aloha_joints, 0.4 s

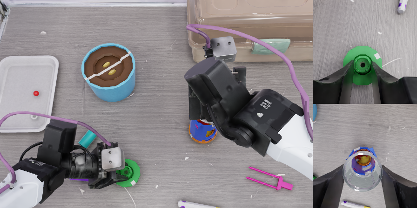R joints 45 88 80 -44 27 29, 314 -80 205, 71 7 -70, 10 -99 1, 61. L joints -16 73 22 -5 53 49, 194 125 47, 11 -86 -49, -99 -12 0, 30. Camera 0 8 856, 42 4 -90, 2 -100 -4
[-0.276, 1.268, 0.390, -0.093, 0.918, 0.859, 0.33, 0.786, 1.540, 1.400, -0.772, 0.478, 0.514, 0.67]

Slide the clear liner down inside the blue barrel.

[-0.276, 1.268, 0.390, -0.093, 0.918, 0.859, 0.18, 0.788, 1.558, 1.374, -0.733, 0.485, 0.523, 0.56]
